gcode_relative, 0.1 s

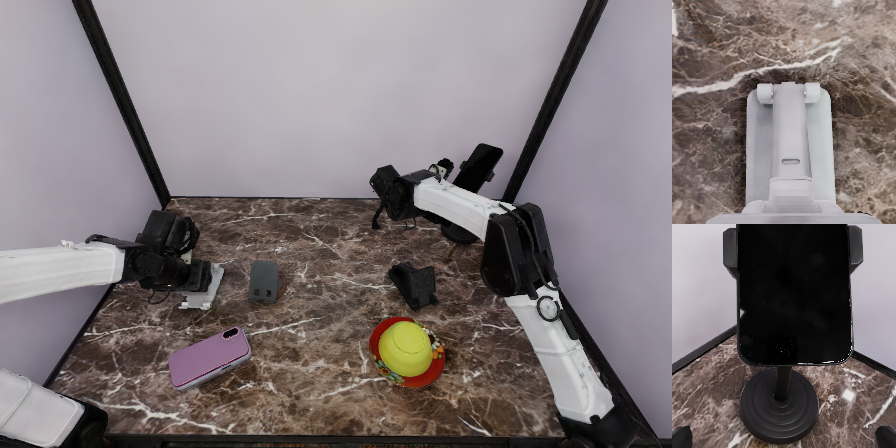R 530 -281 162, 55 -79 -28, -80 -59 10, 94. L 340 331 65, 52 -2 -85, -2 -100 1, 65. Camera -144 5 660, 76 0 -65, 0 -100 1

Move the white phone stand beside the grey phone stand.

T1 G91 G1 X0.0 Y0.0 Z0.0 A0.0 B0.0 C0.0 S94.7
T2 G91 G1 X0.0 Y0.0 Z0.0 A0.0 B0.0 C-0.1 S24.0
